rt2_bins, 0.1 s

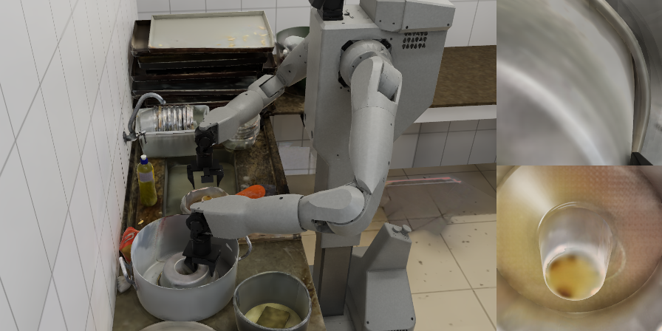R 499 -54 72, 0 1 -100, 100 4 0, 85. L 525 394 71, -1 1 -100, -94 34 1, 50. Camera 522 1645 1315, -9 -82 -56, -99 11 0

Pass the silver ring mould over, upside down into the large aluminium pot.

0 127 128 126 127 129 128 12 128 128 128 128 128 128 211
